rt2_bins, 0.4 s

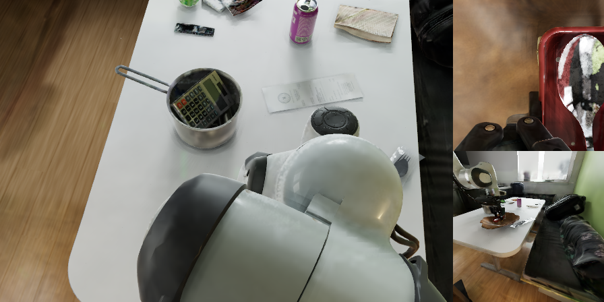R 540 33 56, 3 -7 -100, -27 96 -7, 52. Camera 133 -4 959, 42 26 -87, 53 -85 1

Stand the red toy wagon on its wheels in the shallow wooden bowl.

0 128 129 128 128 128 128 0
